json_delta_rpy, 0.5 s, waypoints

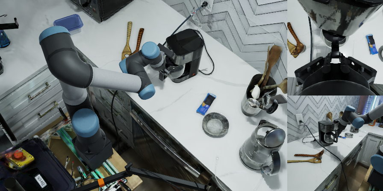R 489 -2 140, 35 3 -94, 8 -100 0, 25. Camera -310 -706 1645, 36 38 -85, 73 -69 0

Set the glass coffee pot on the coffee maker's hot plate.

{"arm": {"position": {"x": 29.2, "y": -3.2, "z": -2.7}, "rotation": {"roll": -0.2, "pitch": -0.2, "yaw": 0.0}, "grip": 0.00}}
